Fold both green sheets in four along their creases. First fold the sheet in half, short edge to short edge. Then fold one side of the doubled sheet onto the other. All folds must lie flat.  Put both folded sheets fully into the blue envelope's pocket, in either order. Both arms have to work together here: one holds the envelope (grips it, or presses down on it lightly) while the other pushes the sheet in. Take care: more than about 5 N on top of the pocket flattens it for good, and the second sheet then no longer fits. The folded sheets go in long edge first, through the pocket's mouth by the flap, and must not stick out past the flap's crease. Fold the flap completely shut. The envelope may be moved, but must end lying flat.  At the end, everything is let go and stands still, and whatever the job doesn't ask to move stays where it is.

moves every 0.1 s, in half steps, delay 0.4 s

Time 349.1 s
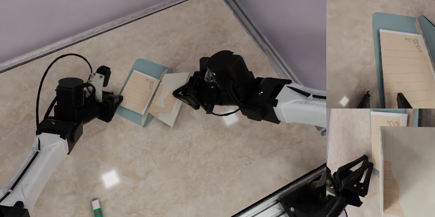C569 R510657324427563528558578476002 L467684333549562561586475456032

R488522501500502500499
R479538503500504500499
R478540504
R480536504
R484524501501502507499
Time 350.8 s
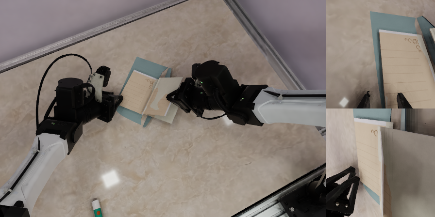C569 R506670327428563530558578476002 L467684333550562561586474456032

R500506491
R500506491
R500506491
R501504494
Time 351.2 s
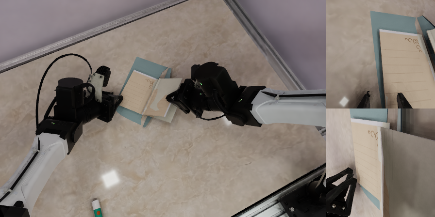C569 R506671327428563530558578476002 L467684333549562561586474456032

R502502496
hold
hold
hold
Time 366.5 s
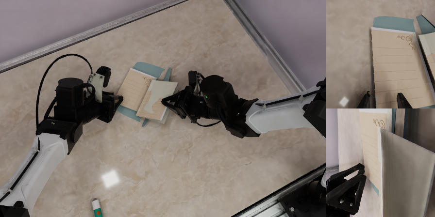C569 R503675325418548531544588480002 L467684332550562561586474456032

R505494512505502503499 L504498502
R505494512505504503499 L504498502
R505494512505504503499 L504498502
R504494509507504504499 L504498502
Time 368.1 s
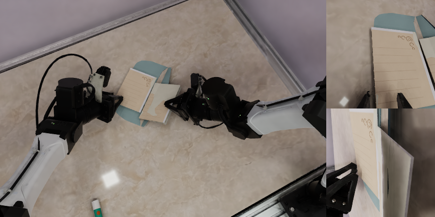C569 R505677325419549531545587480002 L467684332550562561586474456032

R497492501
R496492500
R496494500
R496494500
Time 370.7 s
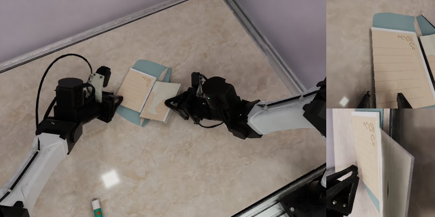C569 R505676325419549533545587481002 L467684332550562561586474456032

hold
hold
hold
hold
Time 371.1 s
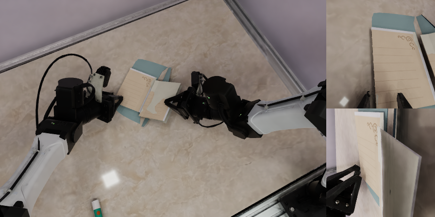C569 R504675325419548533544588481002 L467684332550562561586474456032

R498502499
R496502500
R495504502
R495504502
R495508502
R497512501
R498514499
R501518498
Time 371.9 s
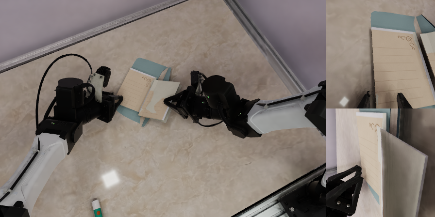C569 R504675326419548533544588481002 L467684332550562561586474456032

R499520497
R501520498
R501520498
R501522498
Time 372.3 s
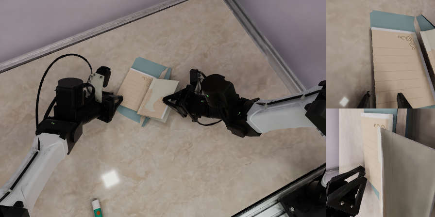C569 R503674326418547533543588482002 L467684332550562561586474456032

R499522497
R501522498
R501518498
R500508500
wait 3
R496500503
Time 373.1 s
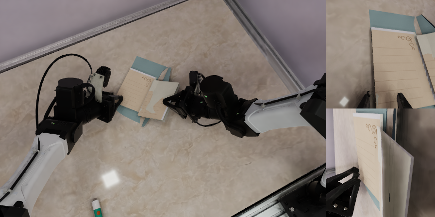C569 R503676326419549533545587481002 L467684332550562561586475456032

R496500503
R494500504499500502499
R495500502
R495500502
R495500502501502503499
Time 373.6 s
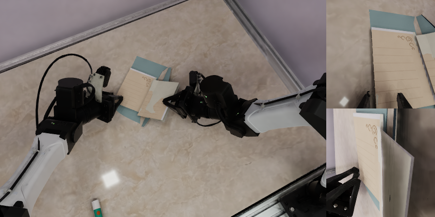C569 R503676326419548533544588481002 L467684332550562561586475456032

R495500502
R494500504
R493500501
R495498502
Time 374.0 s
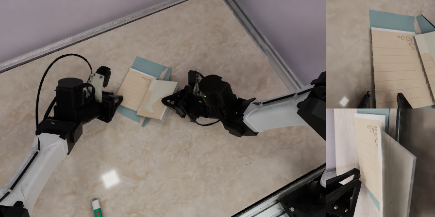C569 R502677327419548533544588481002 L467684332550562561586475456032

R496498500
hold
hold
hold
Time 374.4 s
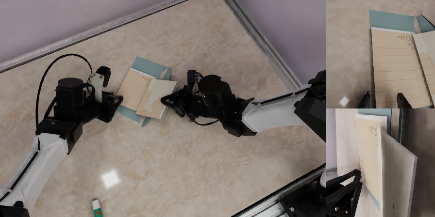C569 R502677328418547533543588482002 L467684332550562561586475456032

hold
hold
hold
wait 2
R498500499499498502499
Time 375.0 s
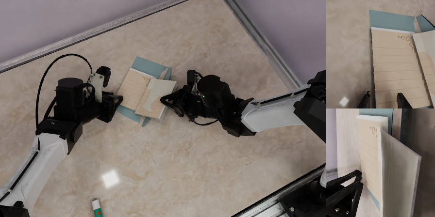C569 R501677328418547534543588481002 L467684332550562561586475456032

R497502501
R495502502500498504499
R495502502
R496498503502500505514
R497496501501500503508
R497494501501500503513
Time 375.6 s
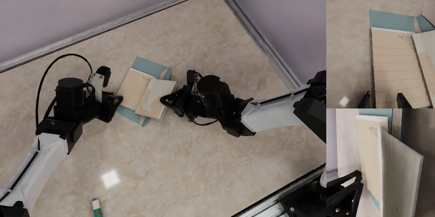C569 R501677328419547534543588481002 L467684332550562561586475456032

R496492500501498503505
R510486498497498496508
R524482496495498488500
R538478495493498483505
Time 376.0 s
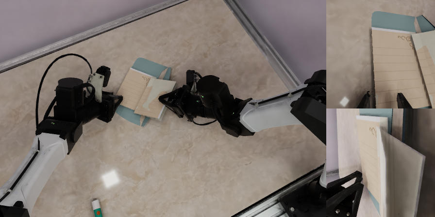C569 R501677328418546534542589481011 L467684333549562561586475456032

R546468494493498479500
R538472497490496470510
R531486500487498460508
R526500502482498451512
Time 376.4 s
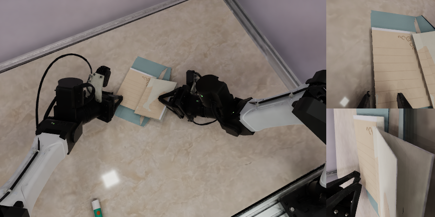C569 R501677328419549533544587479019 L467684333549562561586475456032

R531510496480498445507
R535522488478498442510
R536530487478498442506
R534540486477498439509
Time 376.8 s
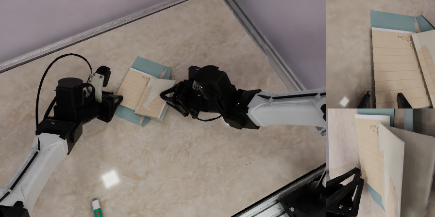C569 R503671328425558530553581476030 L467684333549562561586475456032

R534556481475498438505
R540566478474496436500
R546568476473496437500
R547564477475496438500
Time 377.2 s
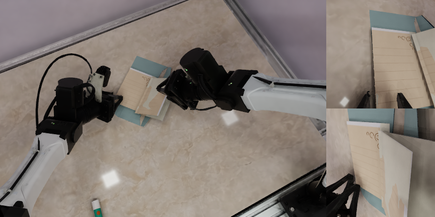C569 R502668330437573526567568470042 L467684333549562561586475456032

R546560476476498441500
R547548474481496453500
R547542474485496459500
R547536477487498464500
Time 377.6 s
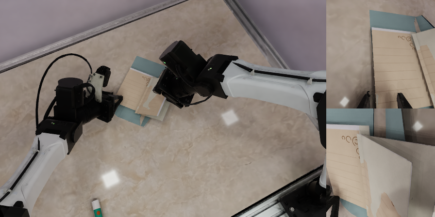C569 R501673331455588518580548464045 L467684333549562561586475456032

R539530484488498470500
R535532484489498472500
R536534482488496471500
R535532484488496474500
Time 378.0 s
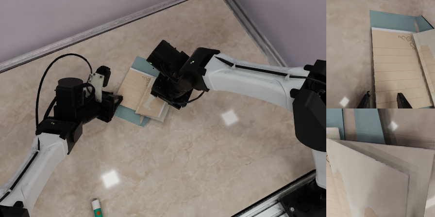C569 R502678329471595512587532462045 L467684333549562561586475456032

R532526485491496478500
R532520485494496481500
R532514485495496484500
R527510487496496487500
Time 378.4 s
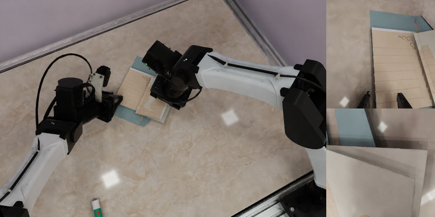C569 R503680329478597509589524461045 L467684333549562561586475456032

R526512488496496487500
R525510490496496487500
R522510491496498489500
R517508493497498492500
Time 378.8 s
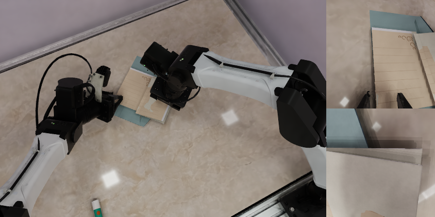C569 R503682329481598507590520460045 L467684333549562561586475456032

R509506496
R506504496
R504504497
hold
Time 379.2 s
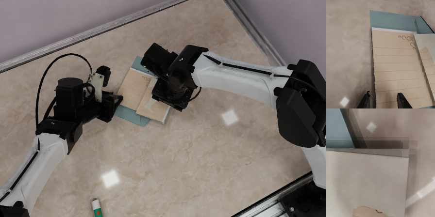C569 R506682328485599506591516461045 L467684333549562561586475456032

hold
hold
hold
R499506497
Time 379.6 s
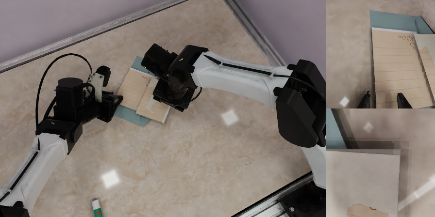C569 R507682327487599505591514462045 L467684333549562561586475456032

R501510494
R500512491499500502491
R500514491499502502491
R496510496500502504485
R490504502503502508491
R489502504504502509486
R489502504504502511492
R487504504504502511490
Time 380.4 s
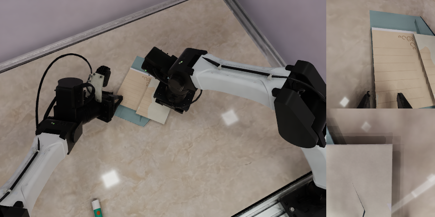C569 R507684326488599504592513462036 L467684333549562561586475456032

R487504504503502508495
R481506506503502508491
R475508510502502510494
R467506512502502510495
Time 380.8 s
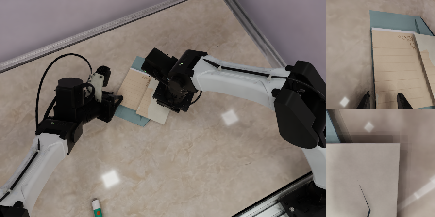C569 R506685326486599506591515462021 L467684333549562561586475456032

R458506517502502510500
R450506520502502510500
R448506519502502510500
R453508514501502507500
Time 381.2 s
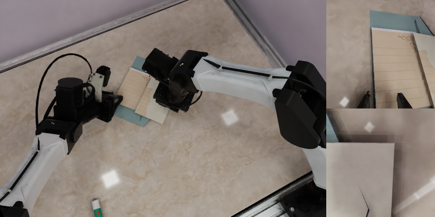C569 R507685326486599506591515462013 L467684333549562561586475456032

R458508512
R463508511
R461508512500504504500
R458506512501504507500
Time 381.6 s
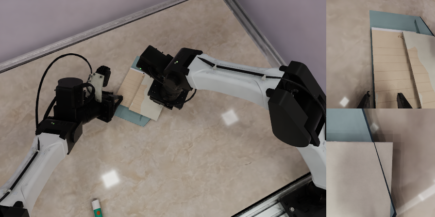C569 R502684329483598507591518463012 L467684333549562561586475456032

R455506513501504507500
R453506514502504510500
R453506514502504510500
R455506513502504510500
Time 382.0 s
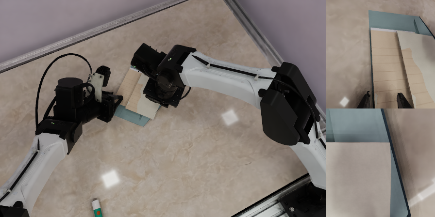C569 R499684330485599506592516463012 L467684333549562561586475456032

R457506514500504509500
R466506510501504507500
R472506506497504505500
R476504504
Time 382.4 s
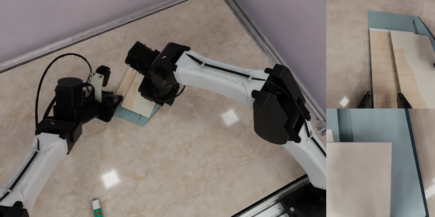C569 R495684331485599507591516463012 L467683333549562561586475456032

R478504504
R484506501
R490506497
R490506497
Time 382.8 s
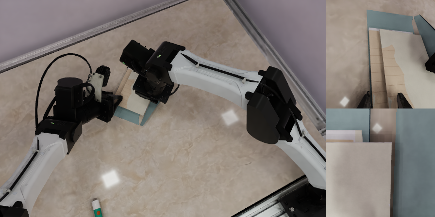C569 R491685333483598508591519463012 L467684333549562561586475456032

R490506497
R490506497
R490506497
R492506498
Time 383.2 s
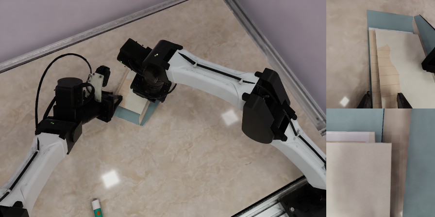C569 R490685334483598508591519463012 L467684333549562561586475456032

R492506498
R496500500
R500494500
R505488503
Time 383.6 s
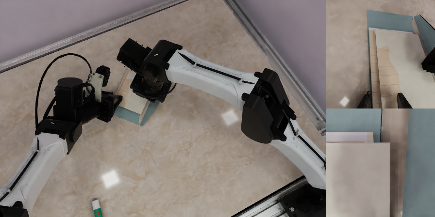C569 R490685334483598507591518462012 L467684333549562561586475456032

R508482502
R508470502500498504500
R511458501502498505500
R511446501503498508500
R512432499504498511500
R523426503512504520507
R532418507523508530507
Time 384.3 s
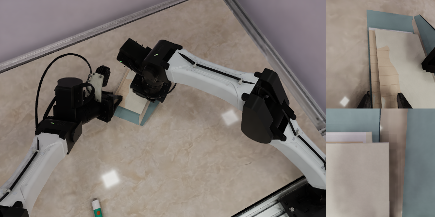C569 R490685334483598507590518461012 L467684333549562561586475456032

R536408514534512539512
R527404522542514546508
R512406538548516551513
R510408543552518553509
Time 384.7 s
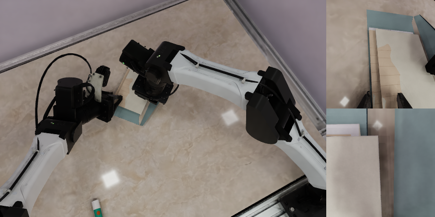C569 R492684331481598506590520461015 L467684333549562561586475456032

R511410544550518552515
R514408543550518552510
R518414536540514540526
R523422530531510531520
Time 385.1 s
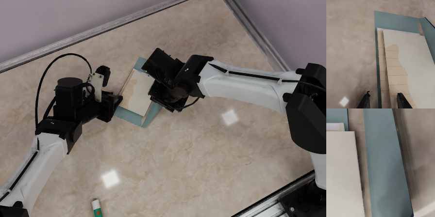C569 R500680328469594517585535460030 L467684333549562561586475456032

R516430530524508523513
R518450527521508517509
R522466527516508513508
R524474523515508510506
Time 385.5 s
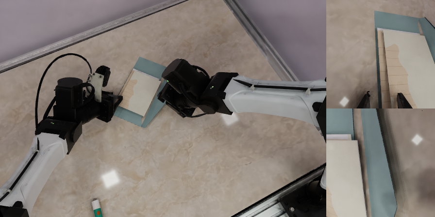C569 R505677328456584532575553462055 L467684333549562561586475456032

R521474524513508509500
R516470526515506510500
R511468528515506510500
R513474527513506509500
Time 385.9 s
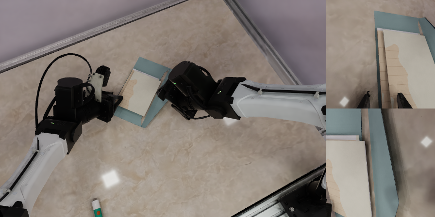C569 R506676328453581535573558463069 L467684333549562561586475456032

R513478527513506506500
R514482525513506506500
R514482525511506505500
R517482524512506504500
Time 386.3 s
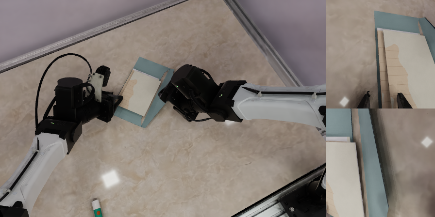C569 R506678328452580535572559464070 L467684333549562561586475456032

R517482524510506503500
R518482522510506503500
R518482522510506503500
R518482522510506503500
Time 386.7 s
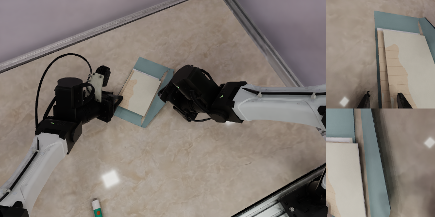C569 R506678328450579536571561464070 L467684333549562561586475456032

R516480522508506502500
R508476515508504502500
R498472508507500504500
R495476502507498504500
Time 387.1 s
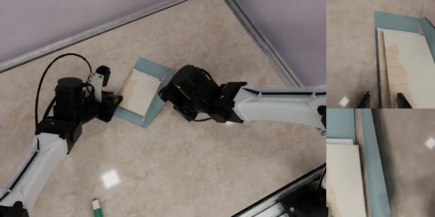C569 R507678329451579537570561464070 L467684333549562561586475456032

R496486500
hold
R500508496
R501510494
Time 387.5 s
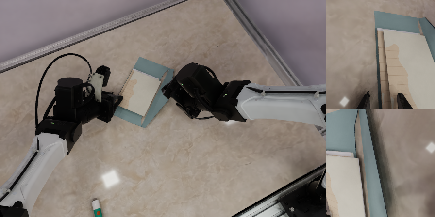C569 R509677331451577541569563464070 L467684333549562561586475456032

R500508496
R500508496
R499506497
R499506497
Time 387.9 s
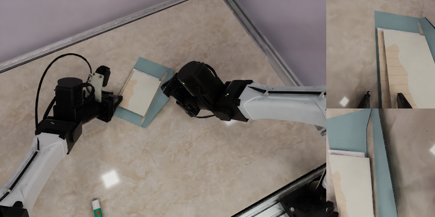C569 R508675332450576542568564465070 L467684333549562561586475456032

R499506497
R499506497
R501506498
R501506498
R501506498
R501506498
R501506498
R500510500
R499514497498502499500
R499518497498504499500
R498520499
R498518499499508502500
R497518501499508502500
R496516500501508503500
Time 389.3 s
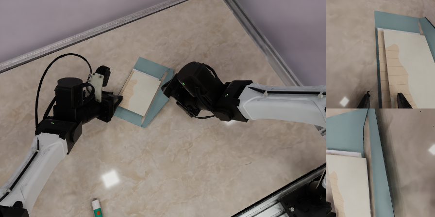C569 R509676332451577542569563465070 L467684333549562561586475456032

R494514499501508503500
R487510504501506503500
R479506507501506503500
R471504512
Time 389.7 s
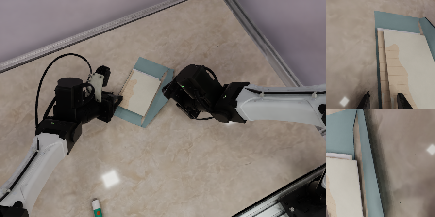C569 R509679331452577542569563464070 L467684333549562561586475456032

R466504514
R464504513
R468504511
R473500509
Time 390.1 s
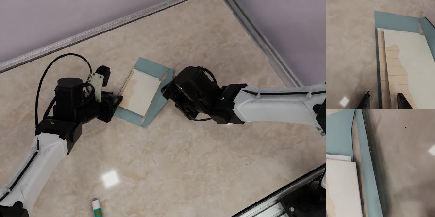C569 R508680332452576543568564463070 L467684333549562561586475456032

R477496506496502496500
R482488504496502496500
R485478504
R485470504
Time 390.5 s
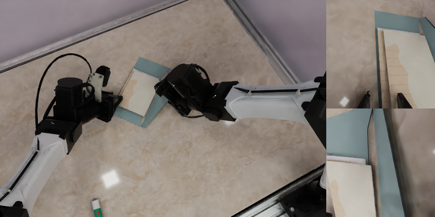C569 R503679335451575544567565464070 L467684333549562561586475456032

R483464503
R480464504499502502490
R480464504499502502490
R477466506499504502483
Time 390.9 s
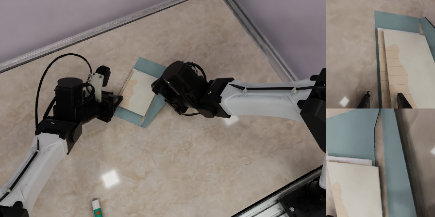C569 R501679335452576543568563463070 L467684333549562561586475456032

R474468507499504502489
R469476509501504503483
R469488509500502500489
R467500512498502499493
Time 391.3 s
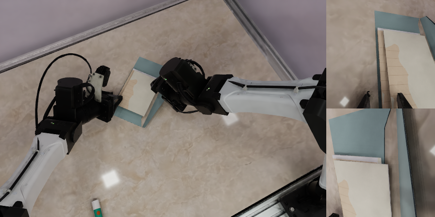C569 R500676336453577543568563463059 L467684333549562561586475456032

R463502515
R463502515
R465502512
R468502511
